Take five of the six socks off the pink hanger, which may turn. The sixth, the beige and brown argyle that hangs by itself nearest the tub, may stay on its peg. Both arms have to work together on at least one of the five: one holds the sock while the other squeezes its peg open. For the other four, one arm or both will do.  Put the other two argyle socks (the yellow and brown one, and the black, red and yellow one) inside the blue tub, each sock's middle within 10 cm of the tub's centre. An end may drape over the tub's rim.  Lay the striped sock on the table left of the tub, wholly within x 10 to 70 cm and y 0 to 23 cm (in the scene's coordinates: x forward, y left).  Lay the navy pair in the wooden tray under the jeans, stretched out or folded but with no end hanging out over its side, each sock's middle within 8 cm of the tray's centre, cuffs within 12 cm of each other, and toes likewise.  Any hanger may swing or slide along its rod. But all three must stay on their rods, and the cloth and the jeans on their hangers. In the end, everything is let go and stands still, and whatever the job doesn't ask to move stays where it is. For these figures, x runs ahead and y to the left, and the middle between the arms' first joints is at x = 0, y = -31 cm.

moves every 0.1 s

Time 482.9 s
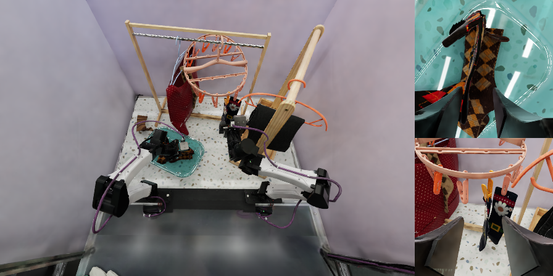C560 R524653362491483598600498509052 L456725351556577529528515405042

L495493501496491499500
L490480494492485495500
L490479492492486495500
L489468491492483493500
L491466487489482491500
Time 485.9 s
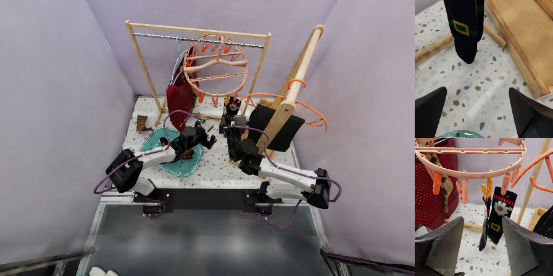C560 R524653362491483598600499509052 L506702373573524564566500425086

L524490541517497481500
L524488542518497480500
L526483542519498479500
L526478541519498479500
L526473537518499480500
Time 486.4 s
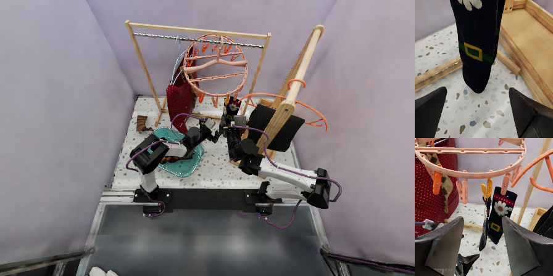C560 R524653362491483598600499509052 L514707388572503569569500428086

L524472529516500483500
L522473522514501485500
L518479517511501488500
L515486513508501490500
L513491510506501492500
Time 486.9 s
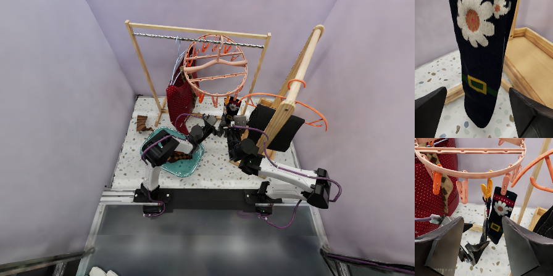C560 R524653362491483598600499509052 L520702396571486569570501428086

L512493509505501493500
L511495508504501494500
L511496508504501494500
L511497508504501494500
L509498506503501495500
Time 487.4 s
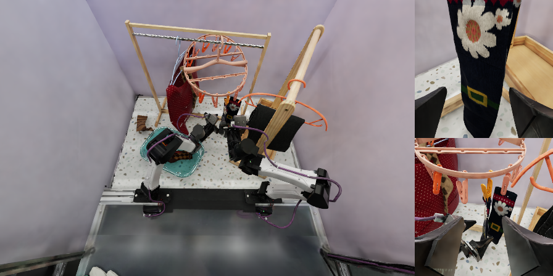C560 R524653362491483598600499509052 L523701399570480568570500428086

L507498504502501496500
L505497502502501497500
L505497502502501497500
L505498501502501497500
L505498501501501497500
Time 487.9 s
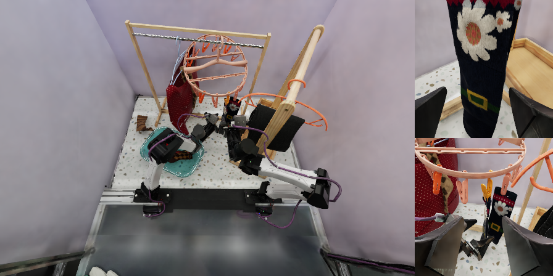C560 R524653362491483598600499509052 L523700399570478568570500428086

L504500501
L503501500
L502500499
L502500499
hold
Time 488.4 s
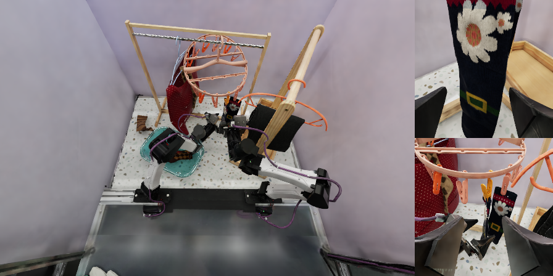C560 R524653362491483598600499509052 L524700400570477568570499428086

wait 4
L502499499500508501500
L504496499500516501500
L507494498500523502500
L506495499499526502500
L509499495497529503500
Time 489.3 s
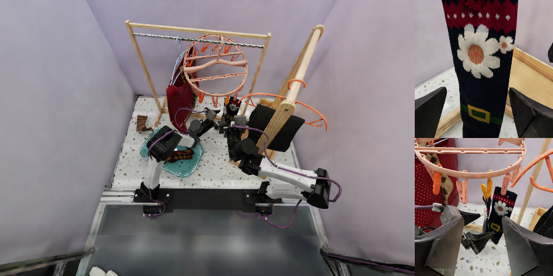C560 R524653362491483598600499509052 L525695401581473553555501417086

L512503491496531504500
L513506489495531505500
L512506489495531505500
L508508489495523505500
L505511490495515504500
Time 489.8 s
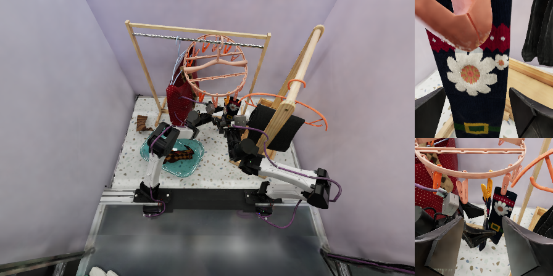C560 R524653362491483598600499509052 L530692400594474524525502403086

L502513491494508504460
L501511495495504503460
L500510499496502503460
L500509500496500503460
L500509501496500502460
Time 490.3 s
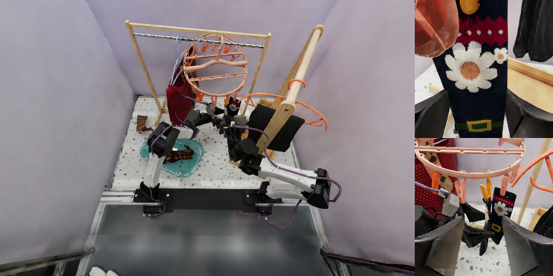C560 R524653362491483598600499509052 L530694398595476520520500402069

L499507502497499502460
R494506513500495500500 L488505499
R487511525499489500500 L477503498
R484513527499488499500 L474502496
R479518532498485498500 L470498492
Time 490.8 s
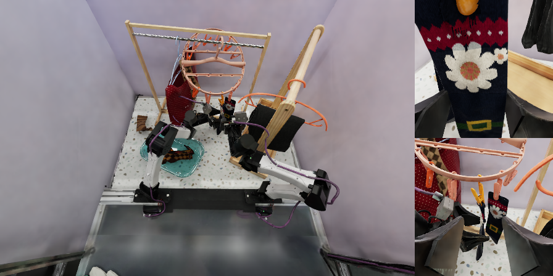C560 R524654367488483598599499512052 L525697400595479524524497403069

R473517529498483499500 L474492488501503500490
R474515529498482500500 L476489486502504499490
R480508520499487501500 L485488486503504499490
R481502515500487502500 L487489488503503499490
R484498513501489503500 L487489490503503499490
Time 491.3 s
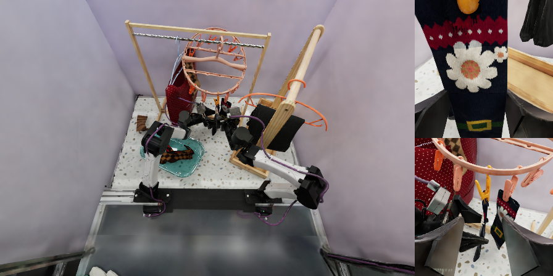C560 R518662376472488595596497527052 L517697400595479523523496403069

R487497515501491503500 L486489491502502499490
R490495515501493503500 L487489492502502499490
R490492513502493503500 L489489491
R492490512503494504500 L490489491503502499490
R493490512503495504500 L490489491503501499490
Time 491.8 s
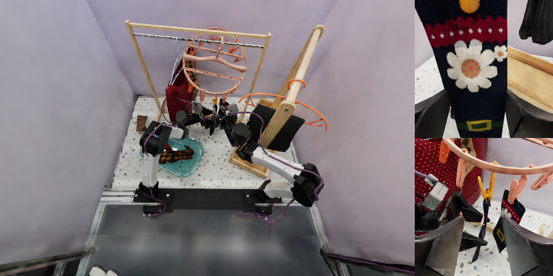C560 R514666380464491593593497536052 L513697400595479522522496402069

R493490511503496504500 L490489492503501499490
R494488511503496504500 L491489492
R496484509504497505500 L494489492
R498483507504498505500 L495489492
R499483505504499505500 L497489492
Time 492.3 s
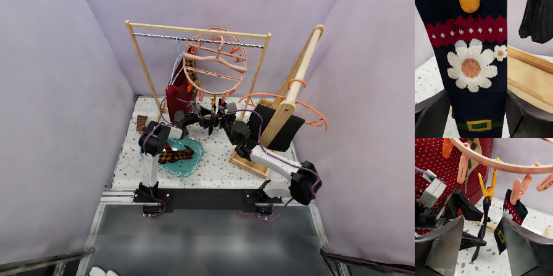C560 R513667382460492591592498540052 L511697400595479522522496402069

R499483505504500505500 L497489492
R500483505504501504500 L497490492
R501483505505501504500 L497490492
R501485505504501504500 L498490494
R502491503503501503500 L499492497
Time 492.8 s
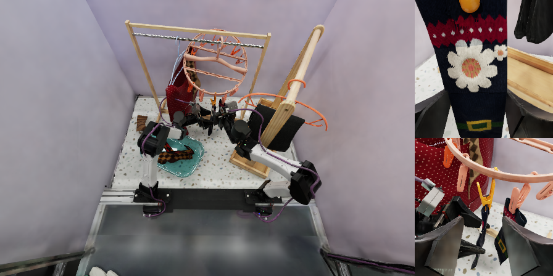C560 R512664383460488591592499540052 L511696398596479520520497402069

R501496502 L499494499
L499496501
L499497501
R500502500 L499497501
R500502500 L499497501
